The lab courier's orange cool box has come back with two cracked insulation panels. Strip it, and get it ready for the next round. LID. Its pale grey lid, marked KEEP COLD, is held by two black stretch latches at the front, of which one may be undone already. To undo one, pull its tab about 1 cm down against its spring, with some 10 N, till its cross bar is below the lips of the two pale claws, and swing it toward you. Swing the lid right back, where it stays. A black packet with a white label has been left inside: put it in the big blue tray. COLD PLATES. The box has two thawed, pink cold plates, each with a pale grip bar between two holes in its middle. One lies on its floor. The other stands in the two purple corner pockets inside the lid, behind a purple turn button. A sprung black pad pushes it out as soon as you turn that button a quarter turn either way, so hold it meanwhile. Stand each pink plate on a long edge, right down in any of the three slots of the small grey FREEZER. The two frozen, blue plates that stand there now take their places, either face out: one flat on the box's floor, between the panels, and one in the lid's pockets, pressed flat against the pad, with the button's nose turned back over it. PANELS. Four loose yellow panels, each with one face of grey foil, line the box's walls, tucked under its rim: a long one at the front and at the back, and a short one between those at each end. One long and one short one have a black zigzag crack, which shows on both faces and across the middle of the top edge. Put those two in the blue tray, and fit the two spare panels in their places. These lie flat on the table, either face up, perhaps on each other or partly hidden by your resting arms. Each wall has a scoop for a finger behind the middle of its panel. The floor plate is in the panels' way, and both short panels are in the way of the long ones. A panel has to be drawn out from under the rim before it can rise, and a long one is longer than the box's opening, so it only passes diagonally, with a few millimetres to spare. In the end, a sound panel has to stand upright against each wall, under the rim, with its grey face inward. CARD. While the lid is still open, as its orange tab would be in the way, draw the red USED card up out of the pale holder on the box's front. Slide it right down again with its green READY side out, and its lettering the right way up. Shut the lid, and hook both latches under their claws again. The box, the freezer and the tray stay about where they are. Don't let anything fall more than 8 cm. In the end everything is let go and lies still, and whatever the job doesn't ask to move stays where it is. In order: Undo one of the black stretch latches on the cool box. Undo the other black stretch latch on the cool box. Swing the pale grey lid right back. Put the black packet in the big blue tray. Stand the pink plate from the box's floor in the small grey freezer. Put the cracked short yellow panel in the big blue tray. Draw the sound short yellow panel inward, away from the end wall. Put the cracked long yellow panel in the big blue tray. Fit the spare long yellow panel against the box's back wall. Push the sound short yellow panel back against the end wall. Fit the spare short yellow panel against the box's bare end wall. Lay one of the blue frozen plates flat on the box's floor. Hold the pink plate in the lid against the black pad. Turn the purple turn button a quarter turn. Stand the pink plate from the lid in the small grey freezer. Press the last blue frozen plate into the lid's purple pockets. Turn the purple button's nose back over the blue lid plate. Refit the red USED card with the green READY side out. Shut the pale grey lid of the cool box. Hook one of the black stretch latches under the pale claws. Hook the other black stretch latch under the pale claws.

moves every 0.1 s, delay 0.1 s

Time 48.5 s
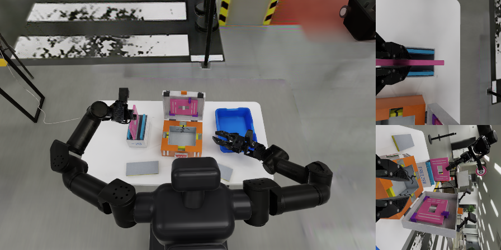C561 R546777393414520547549506587031e637716306 L430774417501591541600500498012e395714325

L501505504
L502510509500502501490
L502514505
L500514500
L499510502
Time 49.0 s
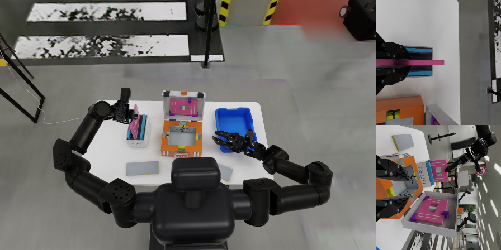C561 R546777393414520547549506587031e637716306 L431778419501591542600500497012e396715326

L500505505
L500505502501500500490
L500508497503500500490
L499514495503499500490
